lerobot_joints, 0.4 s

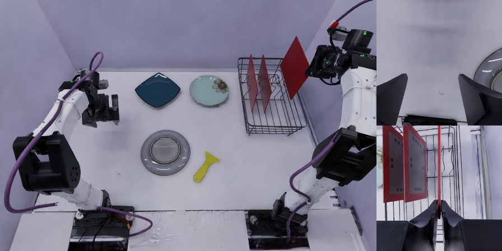R joints -19 103 109 -47 -17 -7, 464 -410 285, 78 5 -63, -2 -99 -10, 3. L joints 4 90 73 -53 -2 -5, 319 339 130, 32 7 -94, 18 -98 0, 74. Camera -129 14 855, 52 1 -85, 3 -100 1
{"right_j1.pos": -19.1, "right_j2.pos": 103.0, "right_j3.pos": 109.1, "right_j4.pos": -47.0, "right_j5.pos": -17.1, "right_j6.pos": -6.5, "right_grip.pos": 3, "left_j1.pos": 4.5, "left_j2.pos": 90.3, "left_j3.pos": 73.2, "left_j4.pos": -53.4, "left_j5.pos": -2.0, "left_j6.pos": -5.1, "left_grip.pos": 83}

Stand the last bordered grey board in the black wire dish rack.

{"right_j1.pos": -19.5, "right_j2.pos": 102.5, "right_j3.pos": 106.5, "right_j4.pos": -41.4, "right_j5.pos": -20.5, "right_j6.pos": -5.7, "right_grip.pos": 0, "left_j1.pos": 4.5, "left_j2.pos": 90.3, "left_j3.pos": 73.2, "left_j4.pos": -53.4, "left_j5.pos": -2.0, "left_j6.pos": -5.1, "left_grip.pos": 85}
